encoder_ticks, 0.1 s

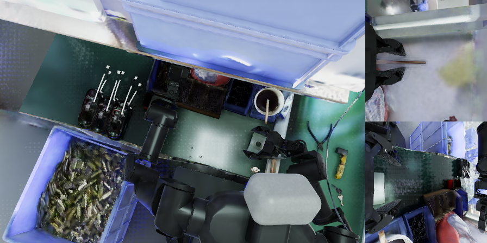R joints -5 -28 31 -122 15 44 63, 339 -2 95, 9 70 -71, 99 -14 0, 92. L joints -9 28 -5 -87 30 4 4, 652 363 209, 100 0 -9, 0 -100 0, 32. Camera 77 228 1367, 21 5 -98, 27 -96 0
1991,1731,2400,656,2221,2552,2766,92,1946,2370,1986,1063,2385,2094,2095,32

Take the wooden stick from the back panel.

1991,1731,2400,656,2221,2552,2766,92,1946,2370,1986,1063,2385,2094,2095,28
